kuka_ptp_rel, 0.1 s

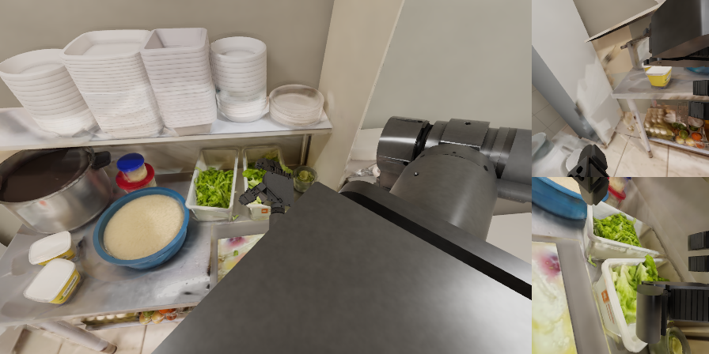R joints -107 91 -131 86 71 97 133, 423 -457 233, 71 15 -69, -16 99 5, 123, tips -60 -29 152, -102 -168 146, -79 -190 142, -6 -90 64. L joints -89 -73 -125 74 -69 -108 4, 437 390 193, 80 33 -50, 32 -94 -11, 129, tips -62 47 147, -95 192 126, -74 219 119, -11 105 32. Torso joints 353. Base. Head -48 48. Camera 36 -44 893, 43 -53 -73, -77 -64 1

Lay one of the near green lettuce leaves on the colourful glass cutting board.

R: PTP_REL {A1 0.51, A2 -1.02, A3 0.32, A4 0.34, A5 1.91, A6 -1.54, A7 -2.99}
R: GRIP(123.0)
